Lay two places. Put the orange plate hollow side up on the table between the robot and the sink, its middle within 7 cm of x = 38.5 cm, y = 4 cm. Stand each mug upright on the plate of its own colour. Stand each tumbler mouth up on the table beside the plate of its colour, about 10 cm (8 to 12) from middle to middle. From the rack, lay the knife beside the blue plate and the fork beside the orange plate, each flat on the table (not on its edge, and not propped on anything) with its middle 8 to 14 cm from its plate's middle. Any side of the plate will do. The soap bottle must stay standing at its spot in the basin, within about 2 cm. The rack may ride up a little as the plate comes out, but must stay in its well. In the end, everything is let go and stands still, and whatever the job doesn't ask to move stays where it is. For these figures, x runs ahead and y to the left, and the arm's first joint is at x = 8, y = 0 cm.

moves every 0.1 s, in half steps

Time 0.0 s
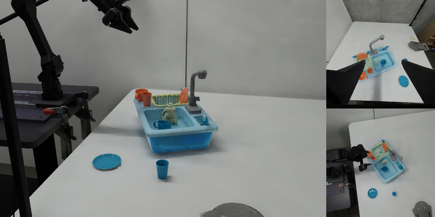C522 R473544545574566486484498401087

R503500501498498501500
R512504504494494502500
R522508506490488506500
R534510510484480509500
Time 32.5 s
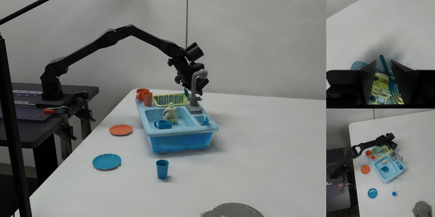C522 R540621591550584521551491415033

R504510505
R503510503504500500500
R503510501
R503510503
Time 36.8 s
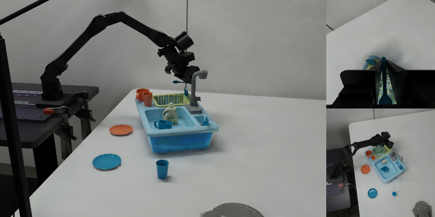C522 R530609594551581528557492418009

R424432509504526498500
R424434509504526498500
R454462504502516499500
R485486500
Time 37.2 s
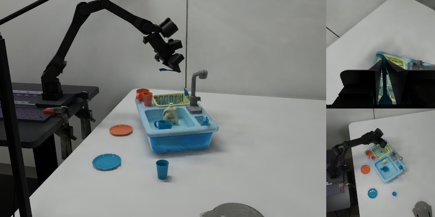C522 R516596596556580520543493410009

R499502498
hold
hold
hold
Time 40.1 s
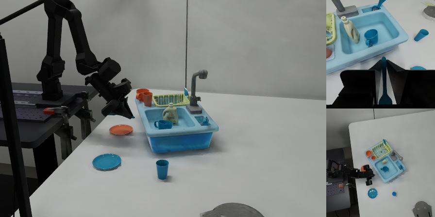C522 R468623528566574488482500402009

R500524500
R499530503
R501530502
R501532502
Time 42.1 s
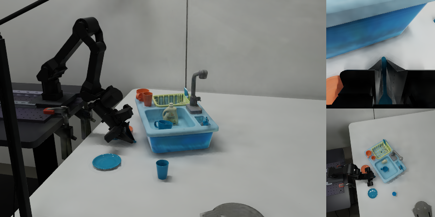C522 R469649529566574488483500401013

R500504500500500500517
R500500500500500500510
R500500500500500500500
R502498504
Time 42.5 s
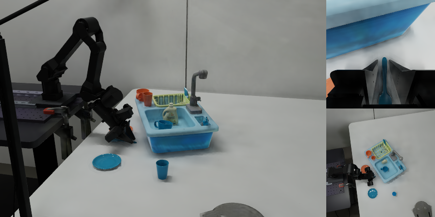C522 R469649530567574490484501401025

hold
hold
hold
hold
R493486505
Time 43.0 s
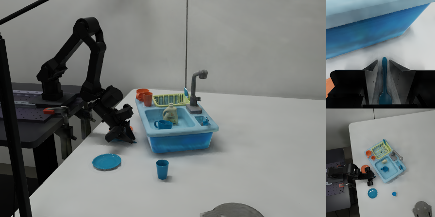C522 R469648530567574489484501401025

R491470510
R487442527507506506508
R485422543512512513508
R484412550513514516512
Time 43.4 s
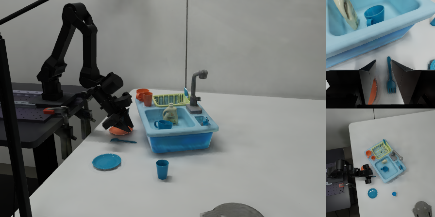C522 R466636536561578490479504402036

R482412551513516516508
R486410551510516513513
R487412553507516512507
R487412553505516511513
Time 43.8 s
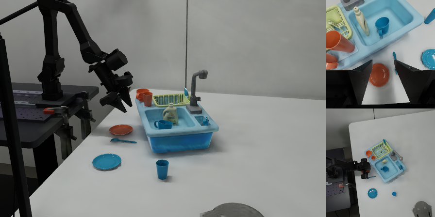C522 R463619547552585489468507406053

R486410551503516512507
R491446532501510508505
R498480512
hold
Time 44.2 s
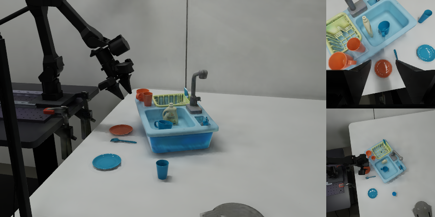C522 R462609552547587486461506408058

hold
hold
R510500504
R535492516499506503500
R564488535499512507500
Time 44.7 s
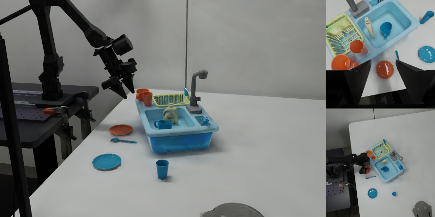C522 R464609553546587486461505408058

R579488552499516507500
R581492562498516505500
R568496561494514502500
R543500543496510502500
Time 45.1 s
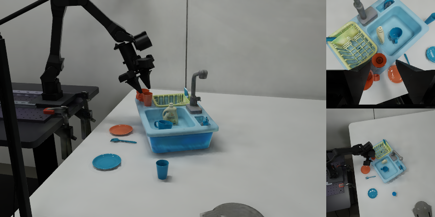C522 R480608566541589478451501413058

R518502518
R503502503
hold
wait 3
R499512498
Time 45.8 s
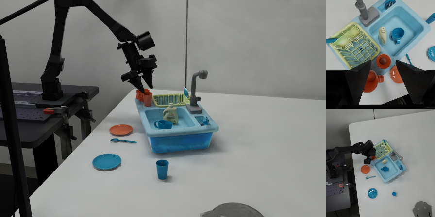C522 R482608567540589477450500413058

R498524496497502499500
R499522498
R502520499
R506524498
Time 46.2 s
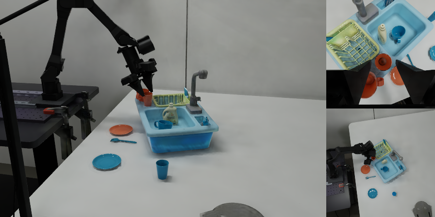C522 R482613566540588475449499414058

R507528495
R505524496
R502512499501500502495
R501502502501500502495
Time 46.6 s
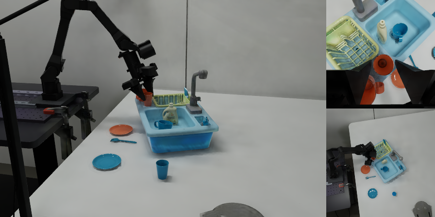C522 R482617566540588475449499414053

R501500502500500500490
R500500500499500498490
R500500500500500500490
R499500498500500500490
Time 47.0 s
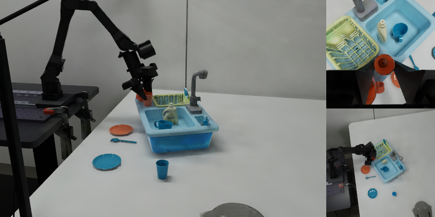C522 R482617566540588475449499414040

R501498502500498500495
R500500500500500500490
R502500499500500500495
R501500502500500500495
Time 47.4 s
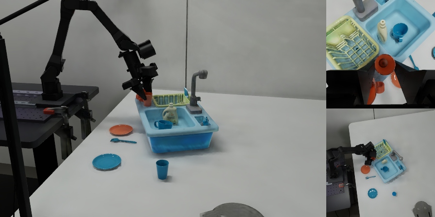C522 R482617566540588475449499414037

R493484499500500500495
R488466498500500500505
R464440495500492500500
R441420494500484500500
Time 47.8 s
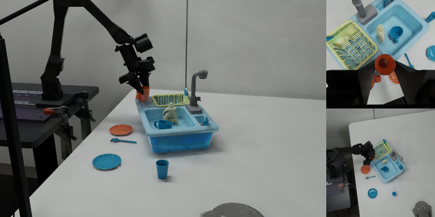C522 R478608565541588477452499412037

R426416493500480500500
R423420492498480501500
R453454495498488501500
R484486498
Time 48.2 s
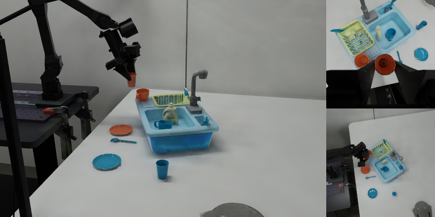C522 R467595564543588481462499408037

hold
hold
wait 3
R496512510500498500500
R488546539503494501500
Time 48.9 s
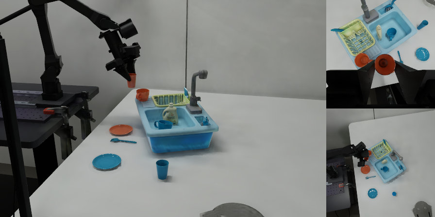C522 R466597566543588482463499407037

R474580569503490501500
R459598579500488500500
R450588568500488500500
R461558542500492500500
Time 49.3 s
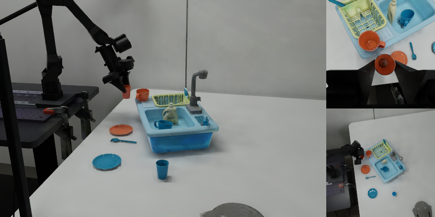C522 R458614579544589486470500405037

R483524516
R496504502
hold
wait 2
R502512499
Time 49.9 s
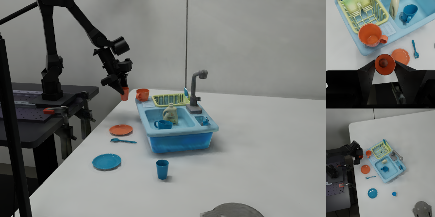C522 R457616580544589486471500404037

R501524502
R501530502
R500530500
R502530499
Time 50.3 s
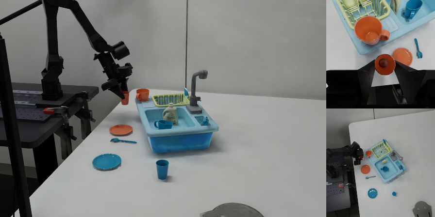C522 R457621580544588486471500404037

R502524499
R501522502
R501528502
R500530500
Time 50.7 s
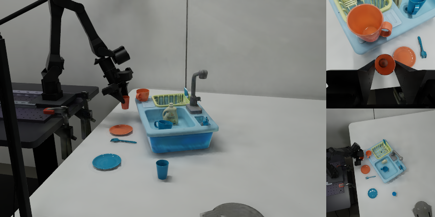C522 R457626580544588486471500404037

R500530500
R500530500
R500524500
R501524502
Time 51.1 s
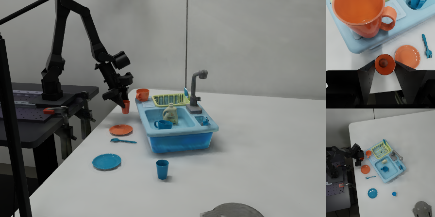C522 R457632580544588486471500404037

R500528500
R500530500
R500528500
R501530502
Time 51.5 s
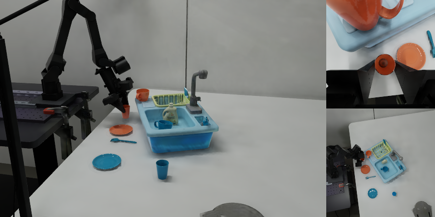C522 R457637580544589486471500404037

R501524502
R501520502
R500520500
R500514500500500500520
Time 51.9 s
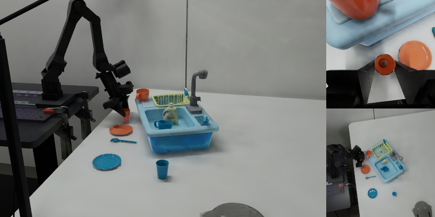C522 R457641581544588486471500404040

R499504498500500500520
R502500499500500500513
hold
hold
